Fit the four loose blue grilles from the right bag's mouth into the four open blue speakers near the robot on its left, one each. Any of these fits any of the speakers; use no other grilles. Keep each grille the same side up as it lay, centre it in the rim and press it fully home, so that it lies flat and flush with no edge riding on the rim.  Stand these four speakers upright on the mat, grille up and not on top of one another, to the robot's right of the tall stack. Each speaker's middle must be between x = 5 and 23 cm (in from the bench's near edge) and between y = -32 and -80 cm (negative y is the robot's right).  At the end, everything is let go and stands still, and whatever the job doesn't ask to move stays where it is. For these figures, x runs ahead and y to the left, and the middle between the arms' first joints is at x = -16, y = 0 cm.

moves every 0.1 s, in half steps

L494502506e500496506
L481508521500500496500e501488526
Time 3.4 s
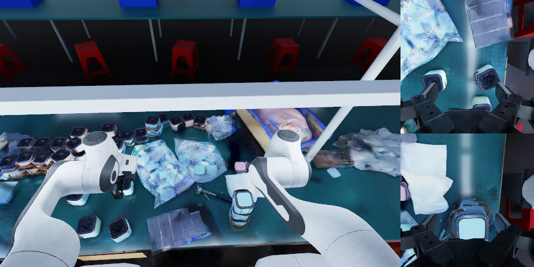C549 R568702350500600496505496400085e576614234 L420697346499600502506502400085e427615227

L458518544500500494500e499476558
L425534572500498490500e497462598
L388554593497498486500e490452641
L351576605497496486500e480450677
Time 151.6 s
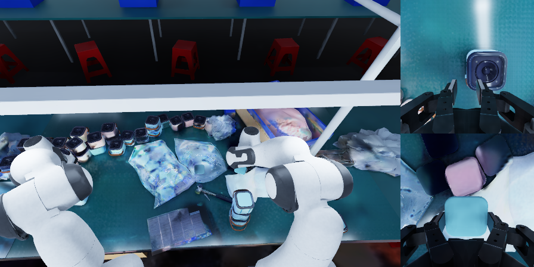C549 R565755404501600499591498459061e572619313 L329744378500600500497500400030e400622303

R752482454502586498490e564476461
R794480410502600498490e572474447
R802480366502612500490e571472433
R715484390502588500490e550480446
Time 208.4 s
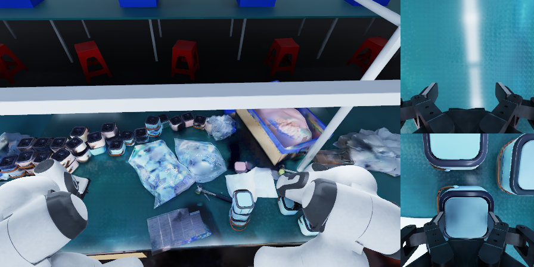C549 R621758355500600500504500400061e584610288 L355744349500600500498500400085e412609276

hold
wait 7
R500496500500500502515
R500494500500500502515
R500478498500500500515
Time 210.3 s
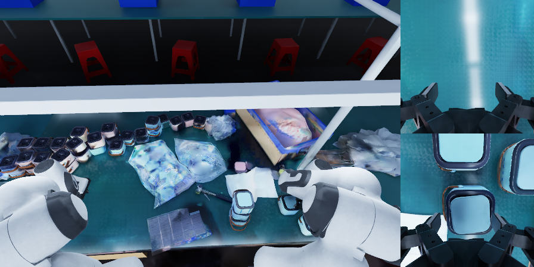C549 R621753357499600500505500400076e583609285 L355744349500600500498500400085e412609276

R495494486
R500498490
R502502496
R502504500
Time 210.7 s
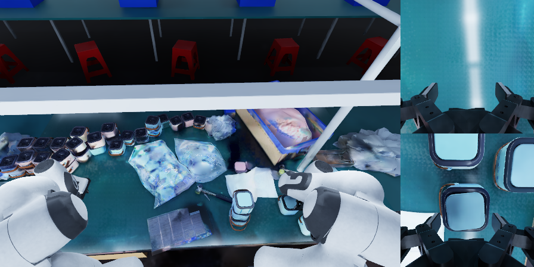C549 R621752355499600500505500400076e582608282 L355744349500600500498500400085e412609276

R502504504
R502504504
R502504506
R502504506
R502504506
R502504506
R502504506
R502504506
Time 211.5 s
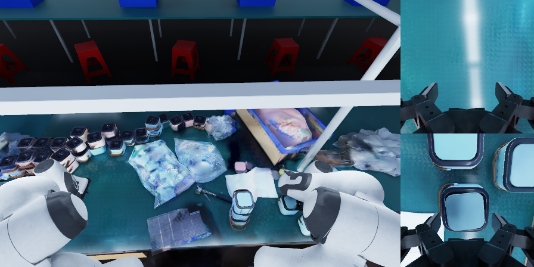C549 R621752355500600500504500400076e582608282 L355744349500600500498500400085e412609276

R502504506500500500460
R502504506500500500460
R502504506500500500460
R502504504500500500460
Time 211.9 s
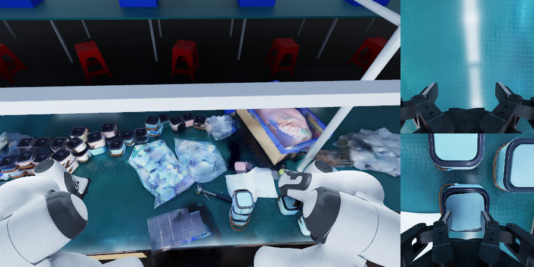C549 R621752355500600500504500400039e582608282 L355744349500600500498500400085e412609276

R502504504500500500460
R502504502500500500465
R500504502498500500475
R500504502498500500491
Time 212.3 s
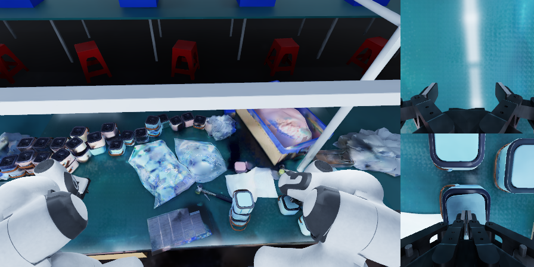C549 R621752355500600500504500400001e583608283 L355744349500600500498500400085e412609276

hold
hold
hold
hold
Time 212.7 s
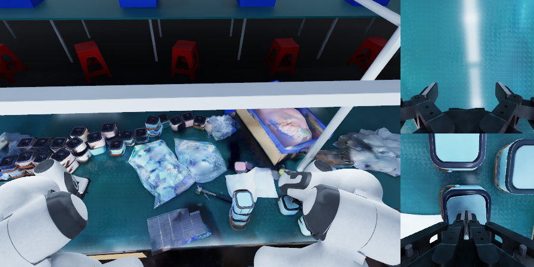C549 R621753356500600500504500400001e583608284 L355744349500600500498500400085e412609276

R498496498
R498498498
R498498498
R498504498
R498512498
R498518498
R500522498
R500522500
R502522502
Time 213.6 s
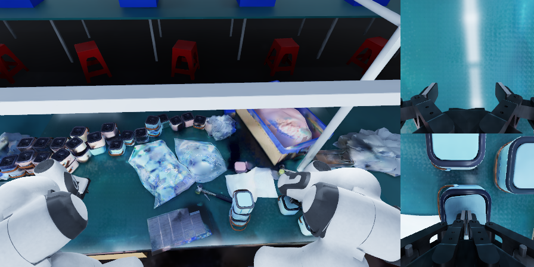C549 R621755355500600499505499400001e583609285 L355744349500600500498500400085e412609276

R502522502
R500520502
R500520502
R500520502
R500520502
R500520502
R500520502
R500520502
R500520502
R500520502
R500520502
R500520502
R500520502
R500520502
R500520502
R500512502
R500504502
R500498502
R500490502
R500498502
R500504502
R500508502
R500514502
R500520502
R500524502
R500524502
R500524502
R500524502
R500524502
R500524502
R500524502
R500524502
R500524502
R500524502
R500524502
R500524502
R500524502
R500524502
R500516502
R500508502
R500502502
R500494502
R500496502
R500500502
R500506502
R500512502
R500514502
R500520502
R500526502
R500530502
R500530502
R500530502
R500530502
R500530502
R500530502
R500530502
R500530502
R500530502
R500530502
R500530502
R500530502
R500530502
R500530502
R500514502502500500540
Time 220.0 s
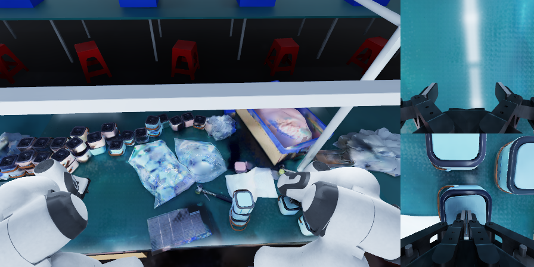C549 R621755355500600499505499400001e584609286 L355743349500600500498500400085e412609276

R500500502502498500540
R500492502502490500540
R500500500500500500540
R500500500500500500540
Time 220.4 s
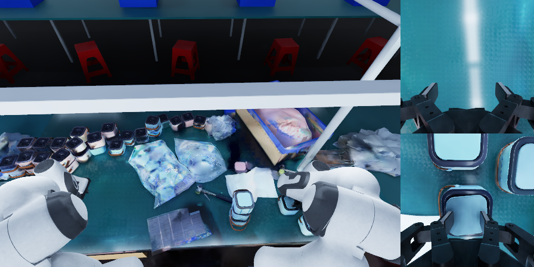C549 R621755356500600499505499400048e584609286 L355743349500600500498500400085e412609276

R502500500500500500537
R502500500500500500524
R502500500500500500511
hold
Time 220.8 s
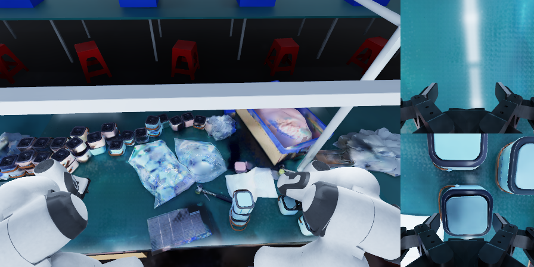C549 R621755356500600499505499400078e584609286 L355743349500600500498500400085e412609276

hold
R500506498500496500500
R500510496502492502500
R500514496502492502500
R500518496502492502500
R500516498502494502500
R500512498
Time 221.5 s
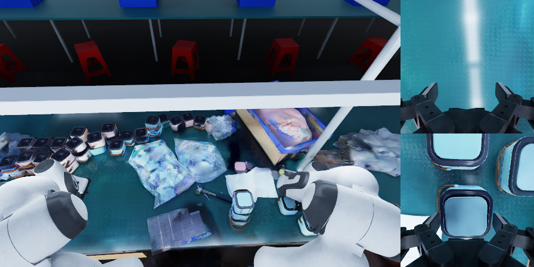C549 R621756355500600498507498400078e584609287 L355743349500600500498500400085e412609276

R500508500
R500504502
hold
hold
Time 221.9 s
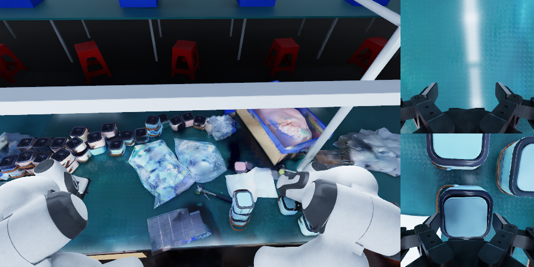C549 R621757355500600498508498400078e584609288 L355743349500600500498500400085e412609276

hold
R498504498
R498504498
R498502496
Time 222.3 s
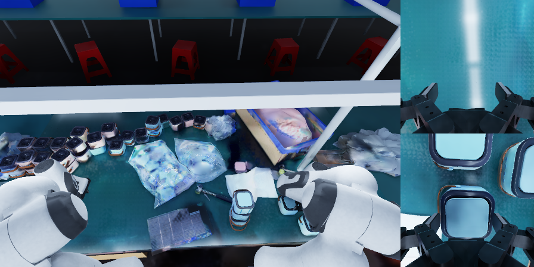C549 R621757356500600499509499400078e584610288 L355743349500600500498500400085e412609276

R498502496
hold
hold
hold
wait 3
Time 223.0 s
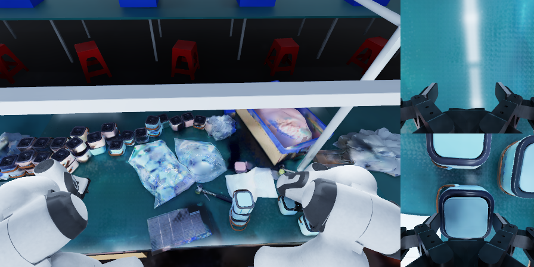C549 R621758355499600499509499400078e584610288 L355743349500600500498500400085e412609276

R500498500500500500462
R500498500500500500462
R500498500500500500463
R500498500500500500478
